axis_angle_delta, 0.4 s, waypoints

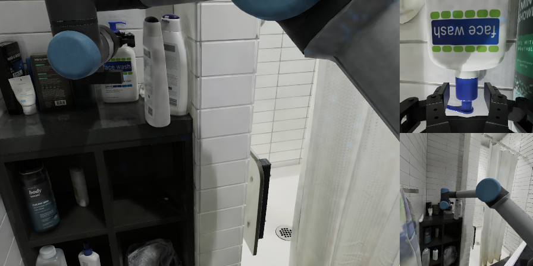R 804 317 457, 92 -40 -6, 40 92 0, 44. Camera -4 467 585, 81 -39 -44, -43 -90 0

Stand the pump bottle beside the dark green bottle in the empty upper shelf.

position: 1.6 -0.7 0.0; rotation: 0.01 -0.01 -1.00 0.6; gripper: 0.4
